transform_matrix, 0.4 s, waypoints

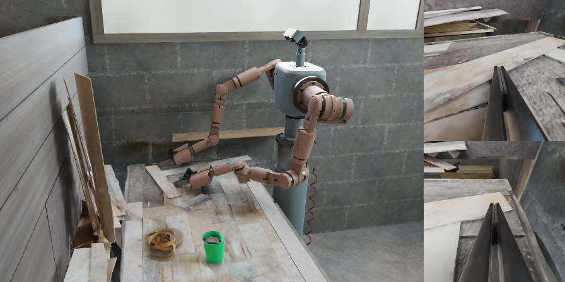R 690 -186 21, 92 4 -40, 5 -100 1, 0. L 602 61 18, 91 -18 -36, -19 -98 0, 0. Camera 600 1777 870, -9 -93 -34, -100 10 0
right matrix: 0.398 0.046 0.916 0.690 0.027 -0.999 0.039 -0.186 0.917 0.009 -0.398 0.021; gripper: 0.000
left matrix: 0.358 -0.189 0.914 0.602 -0.068 -0.982 -0.176 0.061 0.931 0.001 -0.365 0.018; gripper: 0.000

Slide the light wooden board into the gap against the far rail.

right matrix: 0.404 0.048 0.913 0.699 0.025 -0.999 0.042 -0.187 0.914 0.006 -0.405 0.020
left matrix: 0.355 -0.190 0.915 0.622 -0.068 -0.982 -0.178 0.060 0.933 0.001 -0.361 0.019
